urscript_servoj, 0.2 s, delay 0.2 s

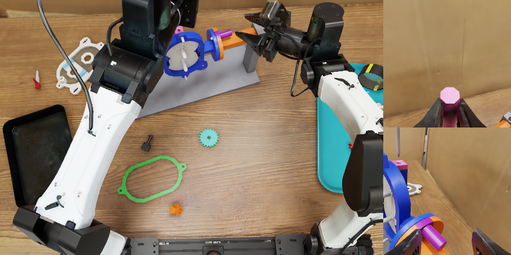R joints 4 107 76 14 -53 -26, 497 -76 274, 51 84 -17, 85 -47 22, 44. L joints -24 95 105 -25 -10 -2, 476 65 452, 94 -24 -24, -26 -97 -3, 13. Camera 30 42 908, 33 2 -94, -2 -100 -2
servoj([0.0631, 1.8621, 1.3230, 0.2416, -0.9334, -0.4539]) # right
rq_move(136) # right
servoj([-0.4178, 1.6665, 1.8384, -0.4281, -0.1750, -0.0291]) # left
rq_move(219) # left

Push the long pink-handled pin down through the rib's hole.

rq_move(137) # right
servoj([-0.4004, 1.6384, 1.8141, -0.4087, -0.1752, -0.0305]) # left
rq_move(253) # left
